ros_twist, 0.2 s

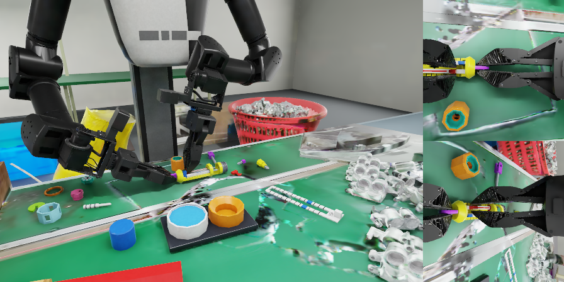R 203 -54 19, 1 87 -50, 100 -2 -2, 6. L 196 -2 38, -2 -29 -96, -100 2 2, 10. Camera 835 -222 366, -85 39 -34, 42 91 -2

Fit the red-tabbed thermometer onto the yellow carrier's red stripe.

right_twist: {linear: {x: 0.000, y: 0.000, z: 0.000}, angular: {x: 0.00, y: 0.00, z: 0.00}}
right_gripper: {position: 0.000}
left_twist: {linear: {x: -0.004, y: 0.000, z: 0.031}, angular: {x: -0.17, y: 0.13, z: -0.01}}
left_gripper: {position: 0.009}
